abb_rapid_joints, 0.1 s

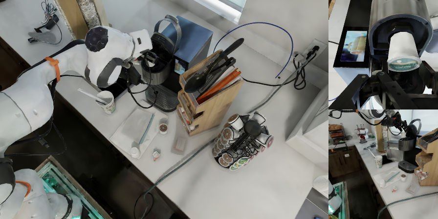R joints -19 -5 23 -115 3 150 -4, 684 59 367, 63 6 -77, -11 99 -1, 50. Camera 263 -377 1056, 35 30 -89, 65 -76 0
MoveAbsJ [-18.7,-5.0,23.4,-115.0,3.4,150.3,-4.4], vmax, fine, tool0;
g_MoveTo 50.0;

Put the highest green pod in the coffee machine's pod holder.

MoveAbsJ [-18.7,-0.2,23.8,-112.2,1.1,152.9,-2.1], vmax, fine, tool0;
g_MoveTo 10.4;
